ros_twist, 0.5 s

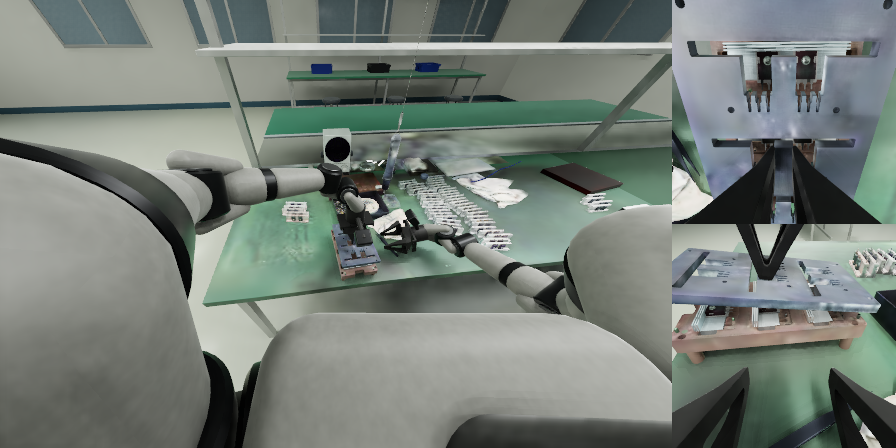R 487 -119 48, -5 96 -26, 100 6 0, 58. L 457 -3 85, -12 -3 -99, -17 99 -1, 12. Base. Camera 62 59 566, 70 0 -72, 0 -100 0

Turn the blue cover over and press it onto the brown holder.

right_twist: {linear: {x: 0.000, y: 0.000, z: 0.000}, angular: {x: 0.00, y: 0.00, z: 0.00}}
right_gripper: {position: 0.060}
left_twist: {linear: {x: -0.005, y: 0.001, z: -0.010}, angular: {x: 0.01, y: -0.01, z: -0.01}}
left_gripper: {position: 0.000}
cmd_vel: {linear: {x: 0.000, y: 0.000}, angular: {z: 0.000}}
